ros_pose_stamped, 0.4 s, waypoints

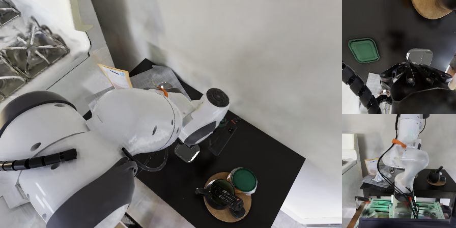R 527 -77 56, -9 7 -99, -100 -2 9, 2. Camera 232 -205 912, 35 29 -89, 64 -77 -1
pose: {position: {x: 0.5273, y: -0.0769, z: 0.0556}, orientation: {x: 0.712, y: -0.700, z: -0.055, w: 0.006}}
gripper: {position: 0.0018}

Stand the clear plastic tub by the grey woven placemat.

pose: {position: {x: 0.5356, y: -0.0793, z: 0.0409}, orientation: {x: 0.713, y: -0.700, z: -0.040, w: -0.001}}
gripper: {position: 0.0000}
